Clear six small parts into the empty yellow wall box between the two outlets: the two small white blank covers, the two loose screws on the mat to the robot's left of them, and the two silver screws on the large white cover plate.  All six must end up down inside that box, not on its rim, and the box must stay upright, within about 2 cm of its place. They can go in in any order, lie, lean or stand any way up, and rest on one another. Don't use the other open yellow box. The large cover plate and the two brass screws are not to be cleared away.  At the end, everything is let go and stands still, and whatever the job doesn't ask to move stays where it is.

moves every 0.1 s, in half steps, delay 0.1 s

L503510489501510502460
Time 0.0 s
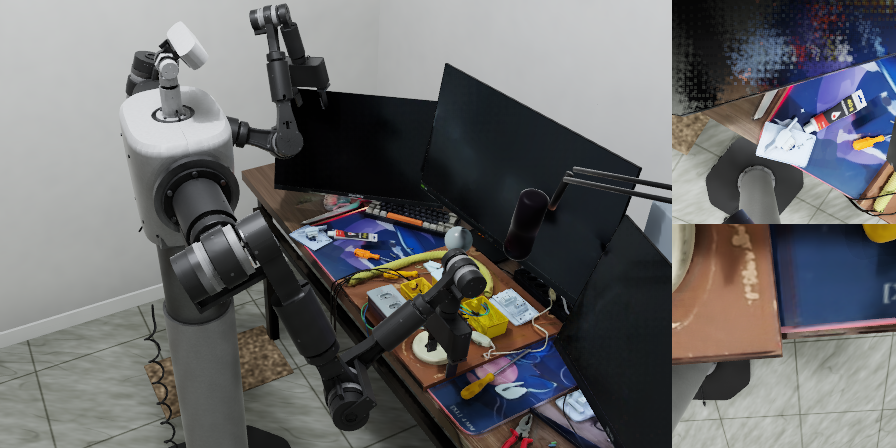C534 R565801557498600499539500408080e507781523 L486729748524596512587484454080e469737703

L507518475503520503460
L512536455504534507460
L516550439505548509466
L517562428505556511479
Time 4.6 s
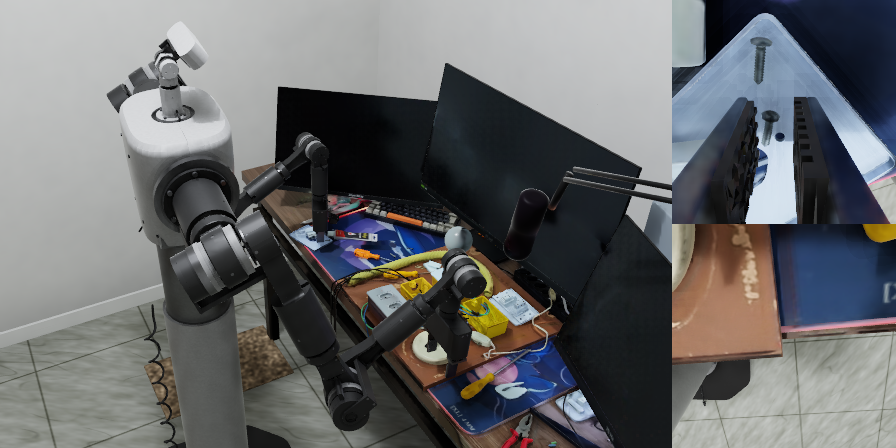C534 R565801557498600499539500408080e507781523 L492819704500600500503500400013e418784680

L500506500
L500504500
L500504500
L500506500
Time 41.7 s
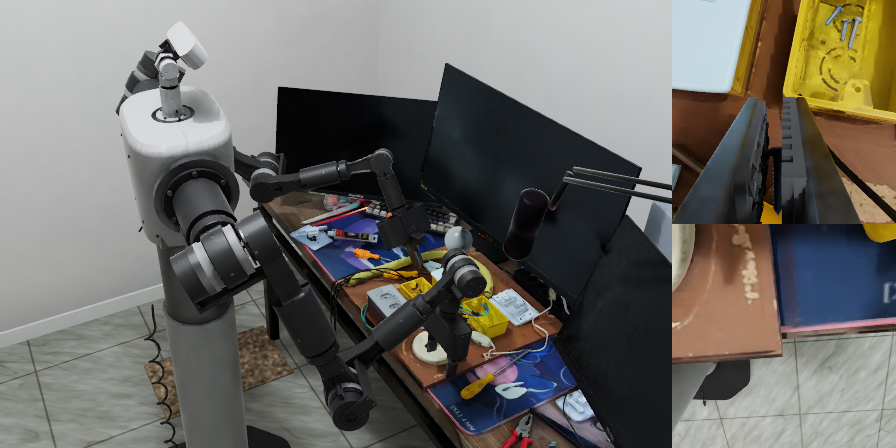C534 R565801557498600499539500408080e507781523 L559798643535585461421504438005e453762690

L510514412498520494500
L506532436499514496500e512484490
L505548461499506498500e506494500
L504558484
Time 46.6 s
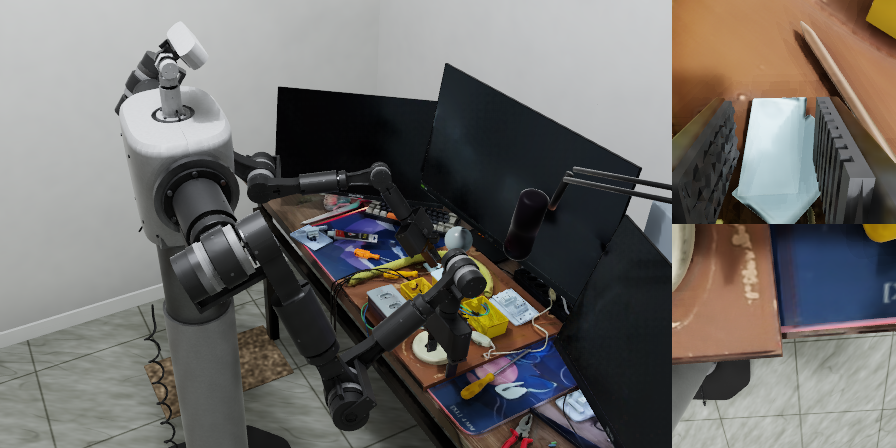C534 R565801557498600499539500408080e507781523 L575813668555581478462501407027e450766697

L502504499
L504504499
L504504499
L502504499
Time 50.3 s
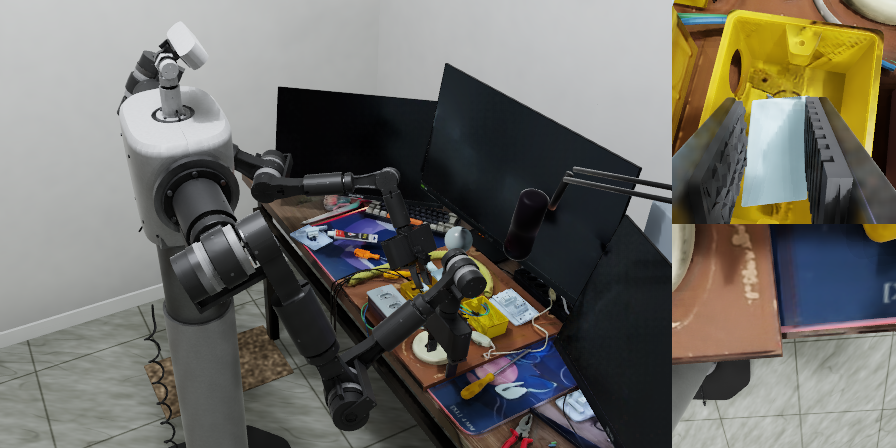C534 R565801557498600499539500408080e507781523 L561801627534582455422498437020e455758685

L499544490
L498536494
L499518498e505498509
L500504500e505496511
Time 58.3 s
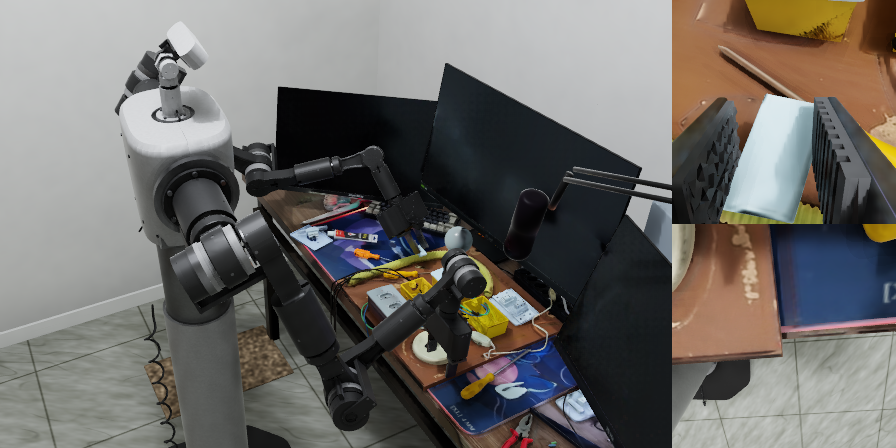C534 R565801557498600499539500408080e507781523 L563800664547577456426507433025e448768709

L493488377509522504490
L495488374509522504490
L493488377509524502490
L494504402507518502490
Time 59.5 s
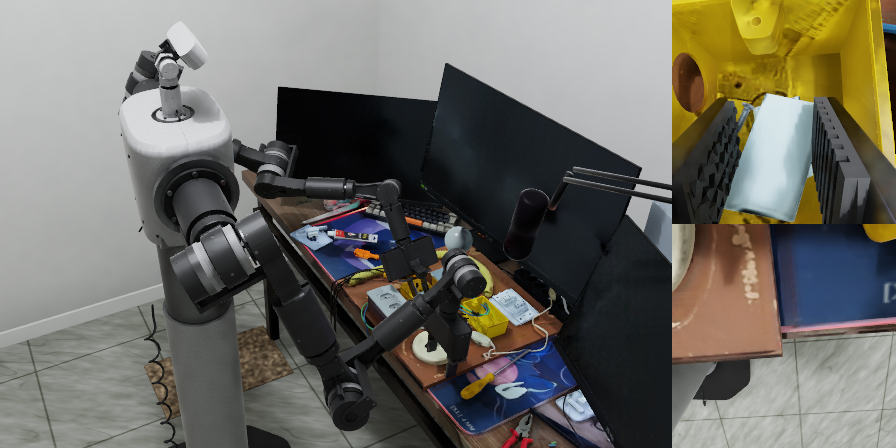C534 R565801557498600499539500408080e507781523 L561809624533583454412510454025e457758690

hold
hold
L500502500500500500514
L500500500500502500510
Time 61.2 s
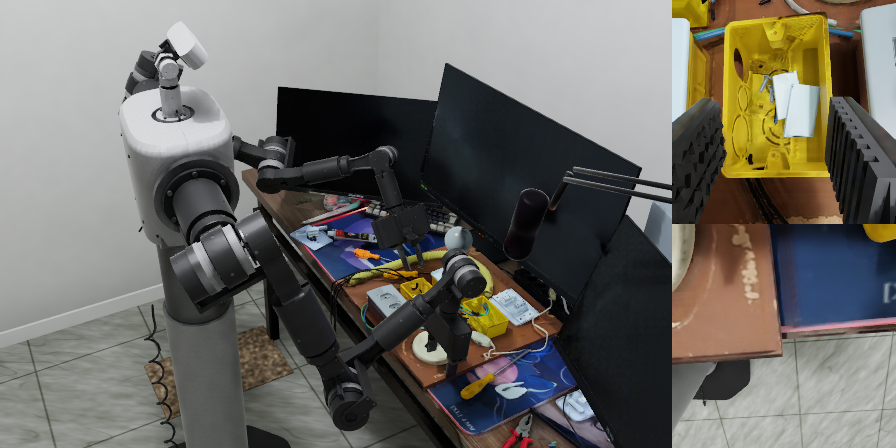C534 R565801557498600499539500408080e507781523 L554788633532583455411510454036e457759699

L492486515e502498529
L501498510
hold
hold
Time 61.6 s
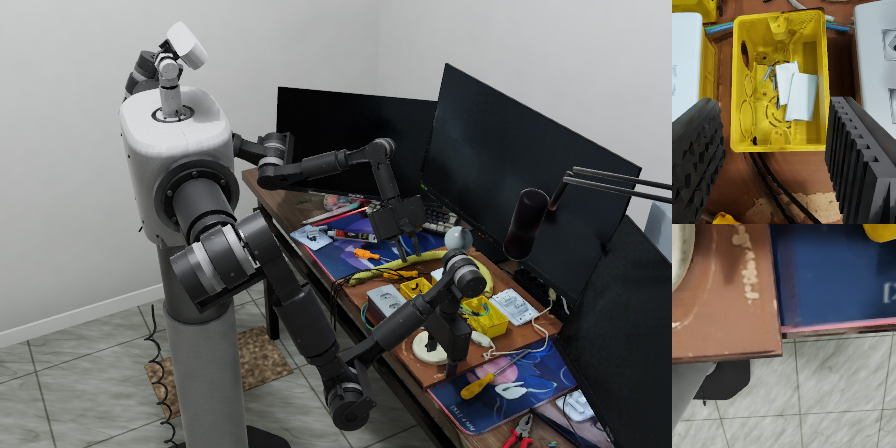C534 R565801557498600499539500408080e507781523 L553785636533583454412509454035e457759703

hold
hold
hold
hold
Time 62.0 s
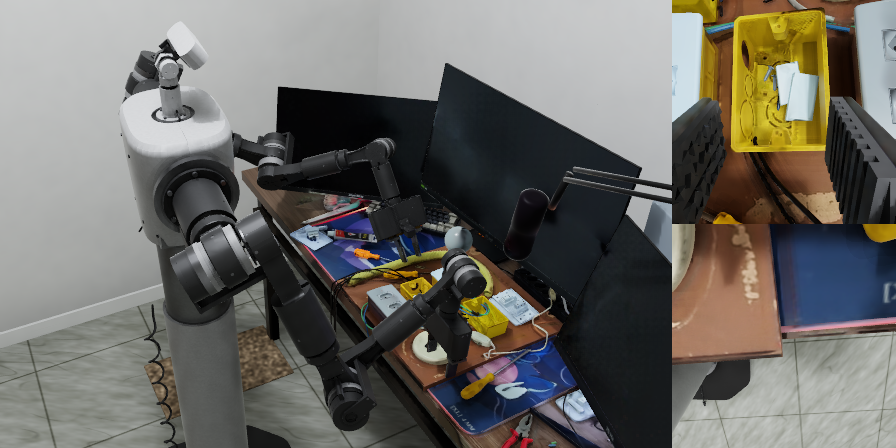C534 R565801557498600499539500408080e507781523 L553785636533583454412509454035e457759703

hold
hold
hold
hold
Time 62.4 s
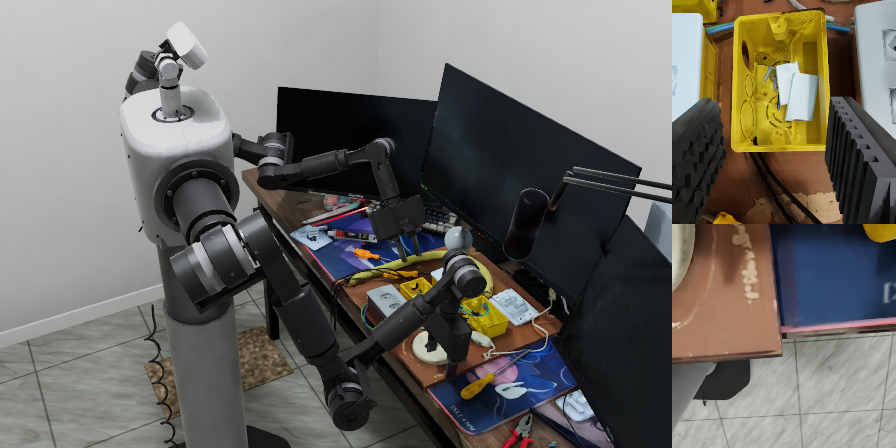C534 R565801557498600499539500408080e507781523 L553785636533583454412509454035e457759703

hold
hold
hold
hold
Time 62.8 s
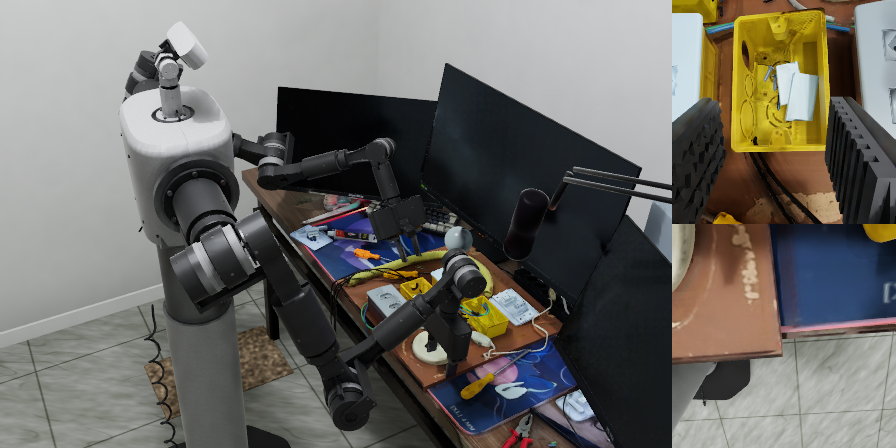C534 R565801557498600499539500408080e507781523 L553785636533583454412509454035e457759703

done
